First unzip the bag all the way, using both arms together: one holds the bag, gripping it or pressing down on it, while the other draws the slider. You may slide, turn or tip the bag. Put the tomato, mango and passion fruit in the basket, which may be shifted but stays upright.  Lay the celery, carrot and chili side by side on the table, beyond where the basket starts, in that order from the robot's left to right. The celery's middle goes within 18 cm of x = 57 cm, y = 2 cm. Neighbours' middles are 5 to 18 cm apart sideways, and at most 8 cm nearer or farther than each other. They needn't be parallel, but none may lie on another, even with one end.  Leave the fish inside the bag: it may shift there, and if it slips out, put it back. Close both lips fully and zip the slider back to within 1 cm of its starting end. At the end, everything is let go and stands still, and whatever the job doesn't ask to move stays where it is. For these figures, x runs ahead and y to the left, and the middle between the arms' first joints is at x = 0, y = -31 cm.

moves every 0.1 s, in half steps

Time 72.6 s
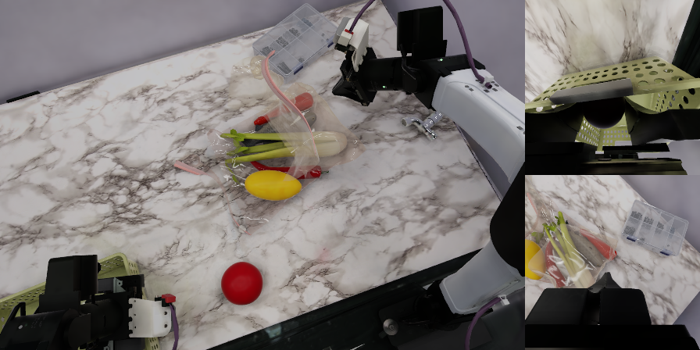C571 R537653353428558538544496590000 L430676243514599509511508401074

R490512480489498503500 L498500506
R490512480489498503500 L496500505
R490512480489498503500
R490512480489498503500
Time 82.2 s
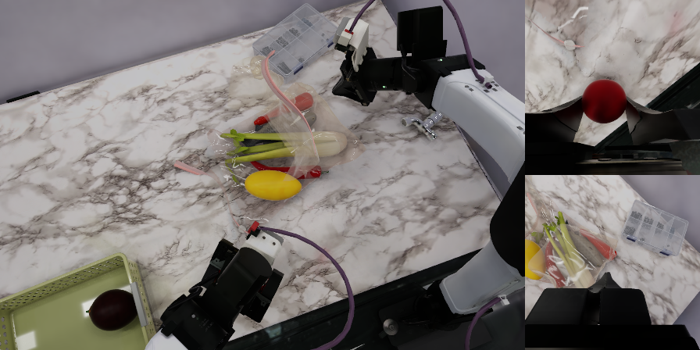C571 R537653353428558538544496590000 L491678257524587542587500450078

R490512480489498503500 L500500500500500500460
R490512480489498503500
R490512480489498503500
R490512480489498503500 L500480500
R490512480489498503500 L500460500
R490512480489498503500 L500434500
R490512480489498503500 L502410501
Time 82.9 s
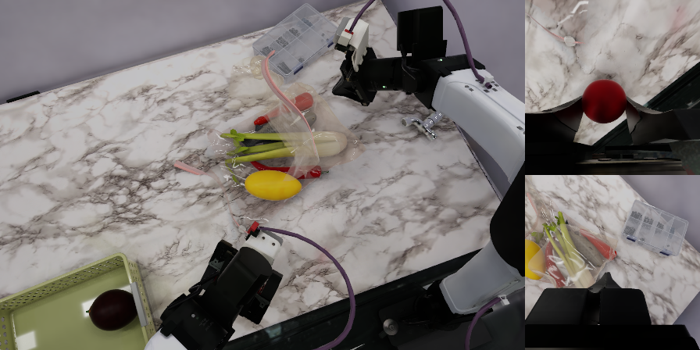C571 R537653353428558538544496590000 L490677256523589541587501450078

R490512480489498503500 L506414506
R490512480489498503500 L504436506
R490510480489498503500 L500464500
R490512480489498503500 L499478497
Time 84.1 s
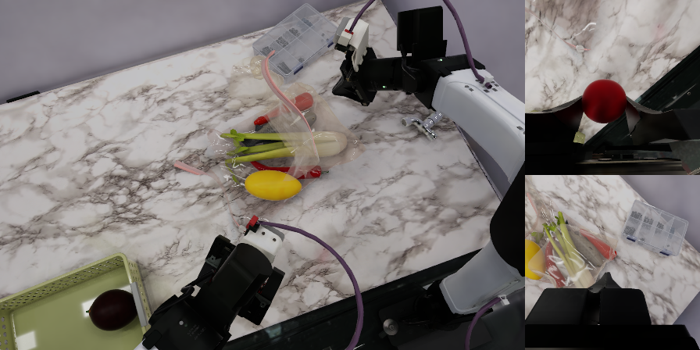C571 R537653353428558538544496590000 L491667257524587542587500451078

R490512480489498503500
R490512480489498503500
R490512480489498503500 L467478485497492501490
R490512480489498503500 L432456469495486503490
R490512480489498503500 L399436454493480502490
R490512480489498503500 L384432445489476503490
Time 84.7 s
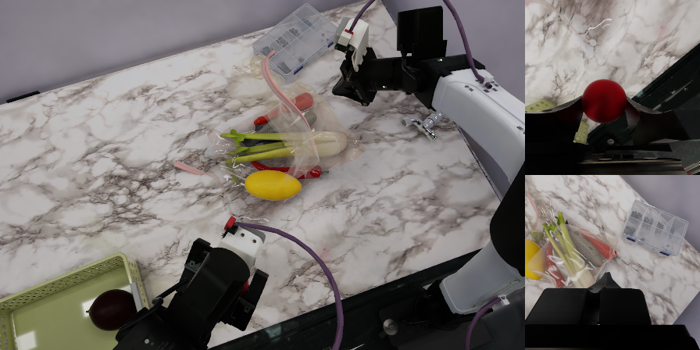C571 R537653353428558538544496590000 L482657254523586546590499456078

R490512480489498503500 L387452439484478505490
R490512480489498503500 L401474438479482508490
R490512480489498503500 L412480441479486508490
R490512480489498503500 L418478448481488506490
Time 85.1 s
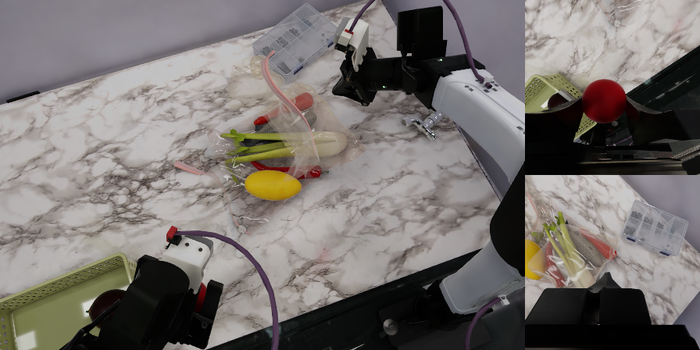C571 R537653353428558538544496590000 L467650248517588544595498468078

R490512480489498503500 L418474450485488506490
R490512480489498503500 L420474450485490506490
R490512480489498503500 L418482450485490506490
R490512480489498503500 L417486451484490503490
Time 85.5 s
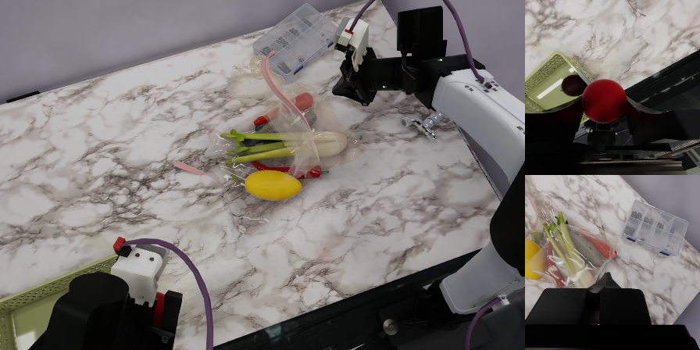C571 R537653353428558538544496590000 L453644242511589543597499478078

R490512480489498503500 L417492451484490503490
R490512480489498503500 L419498452484492503490
R490512480489498503500 L423504453487494502490
R490512480489498503500 L424508456485494501490
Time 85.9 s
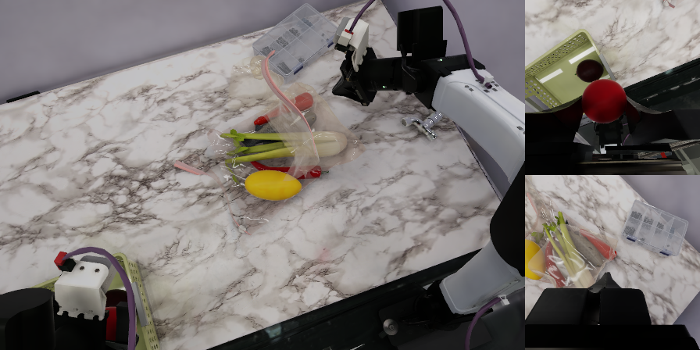C571 R537653353428558538544496590000 L439642236505591541599500490078

R490512480489498503500 L425520458487496500490
R490512480489498503500 L429530460485498499490
R490512480489498503500 L432538463488500498490
R490512480489498503500 L442558464487502496490
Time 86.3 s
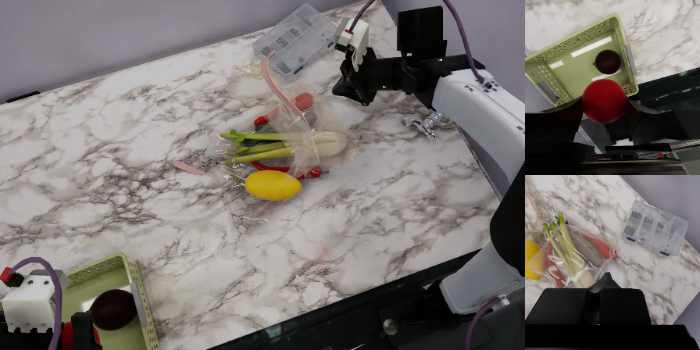C571 R537653353428558538544496590000 L425643231498592539600502500078

R490512480489498503500 L449576464487502496490
R490512480489498503500 L459578472487504494490
R490512480489498503500 L467586485493506496490
R490512480489498503500 L474590496496506494490
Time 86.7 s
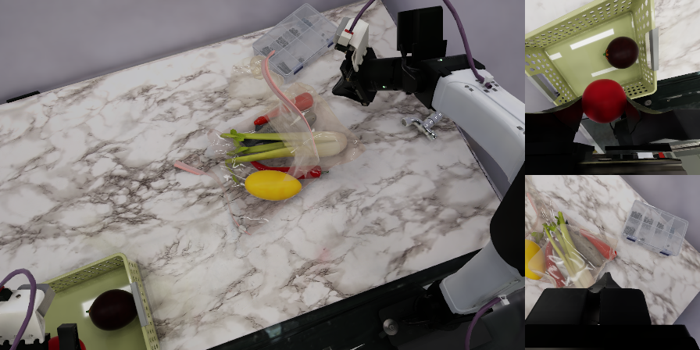C571 R537653353428558538544496590000 L418653226497594534600502504078

R490512480489498503500 L484588499497506495490
R490512480489498503500 L491582503497506495490
R490512480489498503500 L497572508501506496490
R490512480489498503500 L501568509502506494490
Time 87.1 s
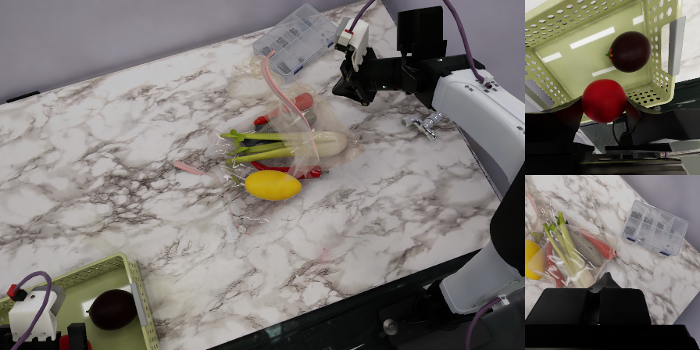C571 R537653353428558538544496590000 L416663225497594533600502502078

R490512480489498503500 L504562506500504494490
R490512480489498503500 L505554504500502494490
R490512480489498503500 L508548503498502493490
R490512480489498503500 L509546499498502493490
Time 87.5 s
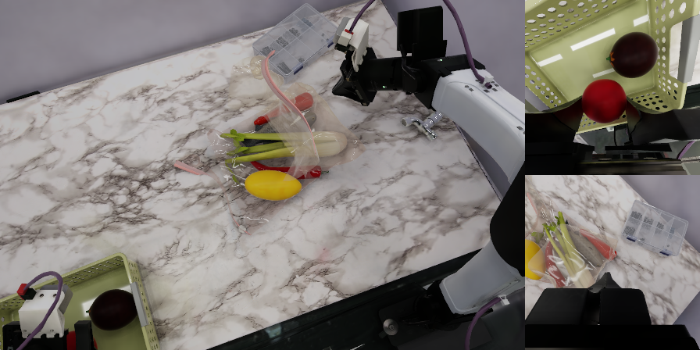C571 R537653353428558538544496590000 L415667226497594535600503502078

R490512480489498503500 L511544497497502491490
R490512480489498503500 L512544496497502491490
R490512480489498503500 L512544496497502491490
R490512480489498503500 L512542496497502491490
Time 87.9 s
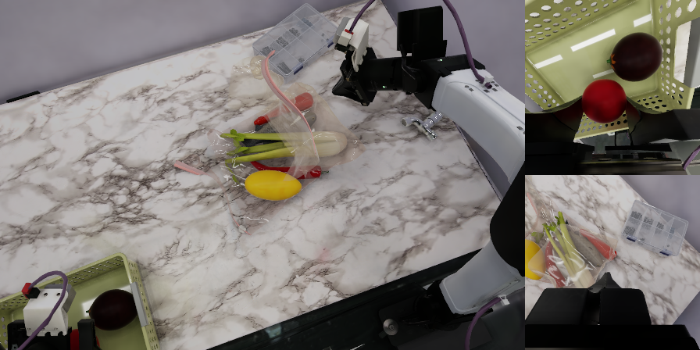C571 R537653353428558538544496590000 L415670227497594535600503501078

R490512480489498503500 L513536494497502491490
R490512480489498503500 L513530494497502491490
R490512480489498503500 L515526492494502492490
R490512480489498503500 L516526490495502490490
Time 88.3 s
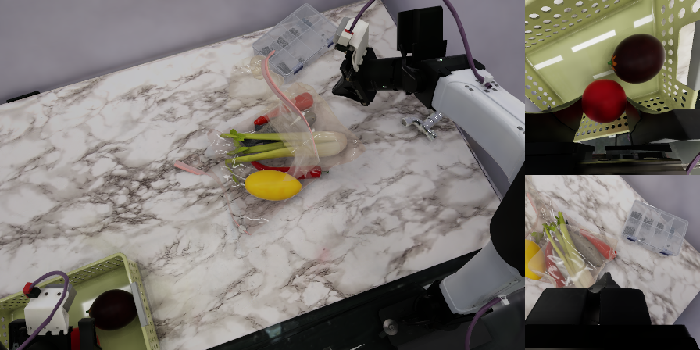C571 R537653353428558538544496590000 L414671227497593536600503501078

R490512480489498503500 L516528490495500490490
R490512480489498503500 L516524490494500492490
R490512480489498503500 L510514495497500495490
R490512480489498503500 L504504501
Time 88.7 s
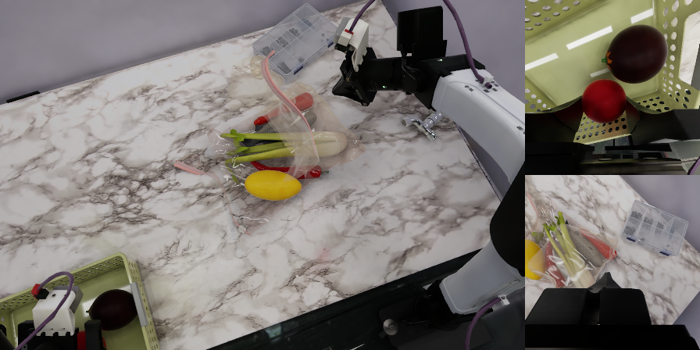C571 R537653353428558538544496590000 L416674226500594533600500501078

R490512480489498503500
R490512480489498503500
R490512480489498503500
R490512480489498503500
R490512480489498503500
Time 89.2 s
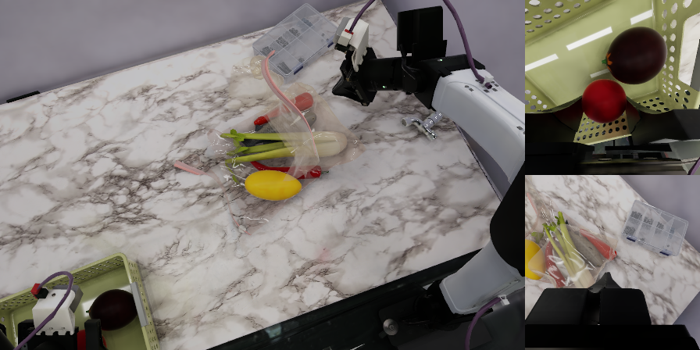C571 R537653353428558538544496590000 L416674226500594534600500501078

R490512480489498503500 L501500498500500500514
R490512480489498503500 L501500498500500500511
R490512480489498503500 L501500498498500499511
R490512480489498503500
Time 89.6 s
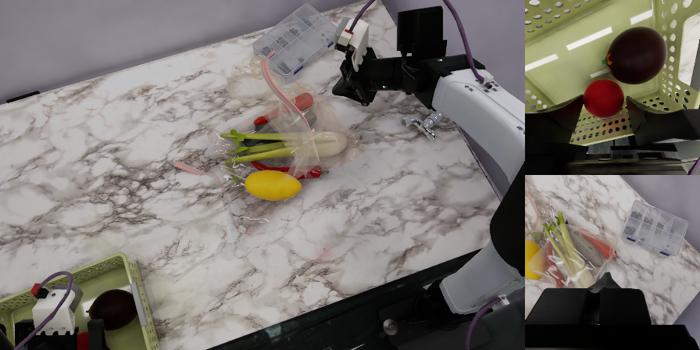C571 R537653353428558538544496590000 L416674226500594534600500501088

R490512480489498503500
R490512480489498503500
R490512480489498503500
R490512480489498503500
R490512480489498503500
R490512480489498503500 L501468498
R490512480489498503500 L501436498
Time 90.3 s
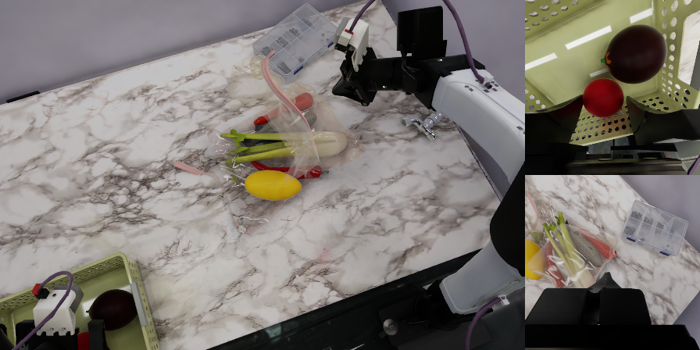C571 R537653353428558538544496590000 L416674225501595532600498501088

R490512480489498503500 L499404502
R490512480489498503500 L496386505
R490512480489498503500 L522406518507510498500
R490512480489498503500 L549434529506522494500
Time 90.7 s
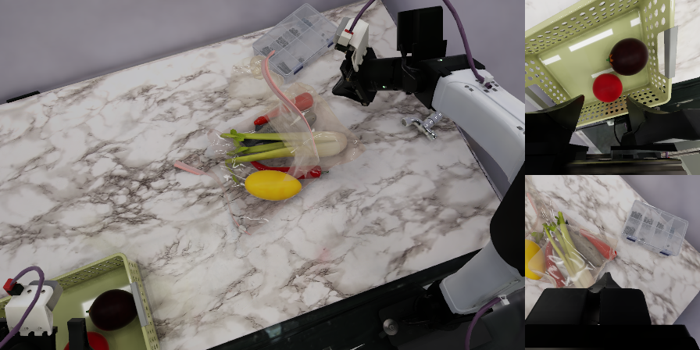C571 R537653353428558538544496590000 L416660228501594535600500498088

R490512480489498503500 L563454538507528492500
R490512480489498503500 L566460549509530491500
R490512480489498503500 L562458561514530490500
R490512480489498503500 L556460561514528490500
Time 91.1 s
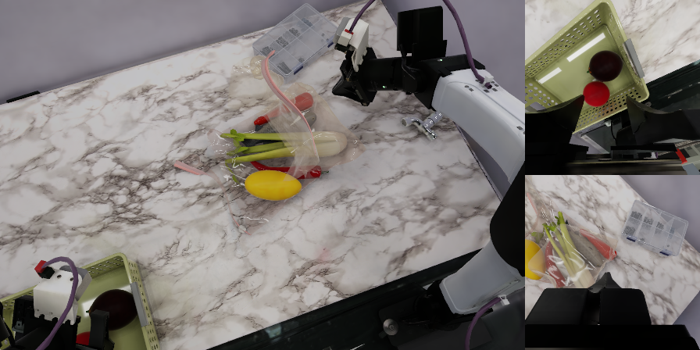C571 R537653353428558538544496590000 L426656234512593535598495480088

R490512480489498503500 L558466566516528490500
R490512480489498503500 L558466572518530489500
R490512480489498503500 L554470571520528492500
R490512480489498503500 L556470580522530490500
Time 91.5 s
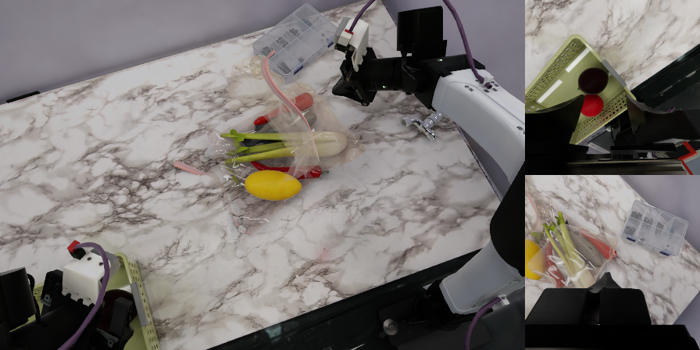C571 R537653353428558538544496590000 L435654242522591535593491464088

R490512480489498503500 L559472583525532489500
R490512480489498503500 L553474581523530489500
R490512480489498503500 L556476584525532489500
R490512480489498503500 L560476587527534488500
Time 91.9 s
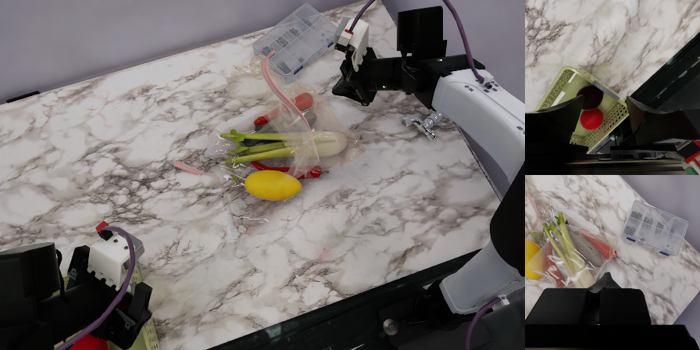C571 R537653353428558538544496590000 L442654249531589534587488453088

R490512480489498503500 L557476582527534490500
R490512480489498503500 L560478585527536488500
R490512480489498503500 L563480588530538487500
R490512480489498503500 L561480583527536488500
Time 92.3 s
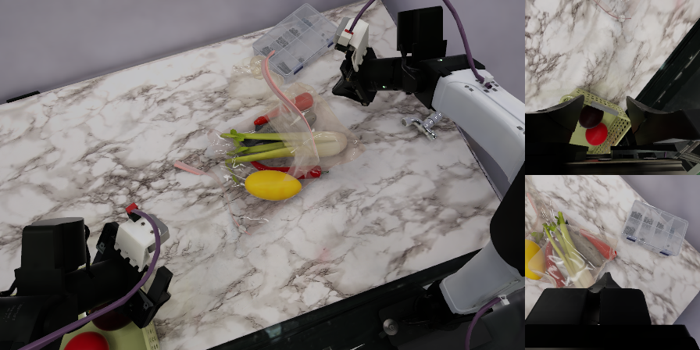C571 R537653353428558538544496590000 L452655259543584532577485438088

R490512480489498503500 L564484587530538487500
R490512480489498503500 L567482590530540487500
R490512480489498503500 L563482584530538487500
R490512480489498503500 L567484585530540485500
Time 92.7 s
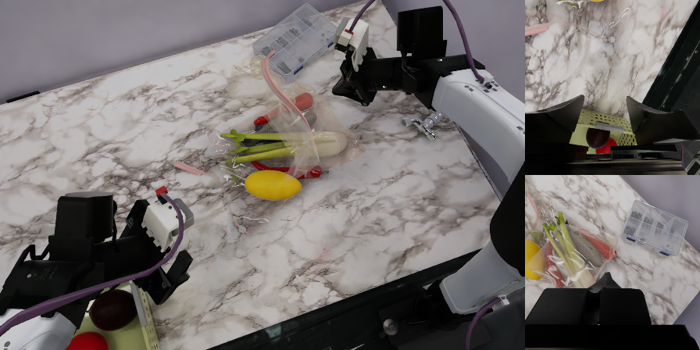C571 R537653353428558538544496590000 L460657268552580529565485426088

R490512480489498503500 L568484586530542485500
R490512480489498503500 L564484580528540484500
R490512480489498503500 L567486583528542484500
R490512480489498503500 L570488580529542482500
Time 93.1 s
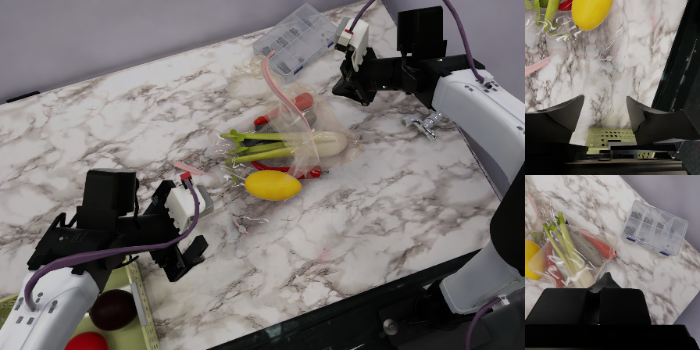C571 R537653353428558538544496590000 L467660276560576525553485417088

R490512480489498503500 L567486577528540484500
R490512480489498503500 L572488576529542482500
R490512480489498503500 L572488576527544482500
R490512480489498503500 L567486573527540484500
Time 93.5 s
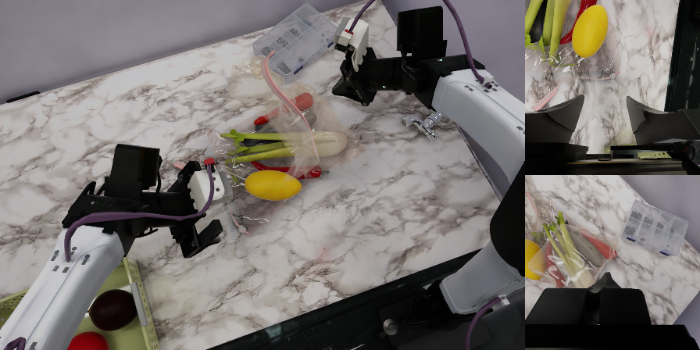C571 R537653353428558538544496590000 L477663287569570518535489407088

R490512480489498503500 L569490571525542483500
R490512480489498503500 L568492561523542482500
R490512480489498503500 L567492558521540482500
R490512480489498503500 L549490535515530486500
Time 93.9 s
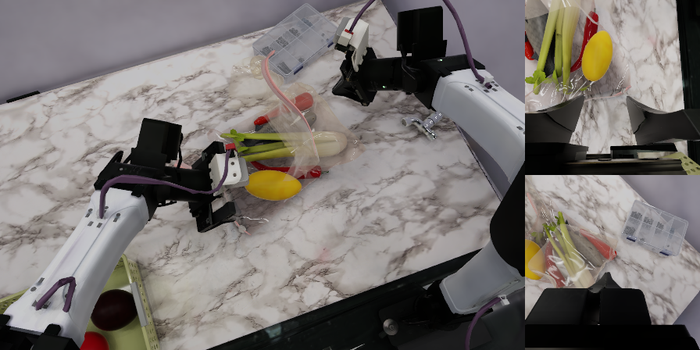C571 R537653353428558538544496590000 L485665297575565511519494402088

R490512480489498503500 L542488525513526487500
R490512480489498503500 L537484521513524487500
R490512480489498503500 L539482528513524487500
R490512480489498503500 L537488523510522489500
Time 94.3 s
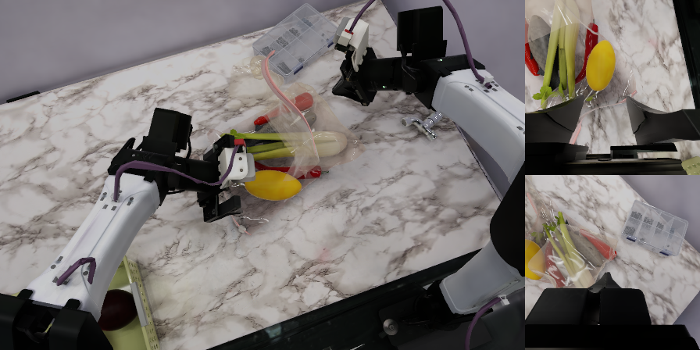C571 R537653353428558538544496590000 L489666301578563507511497401088

R490512480489498503500 L532488517508520490500
R490512480489498503500 L528488511508518490500
R490512480489498503500 L526484511508516490500
R490512480489498503500 L526484511508516490500
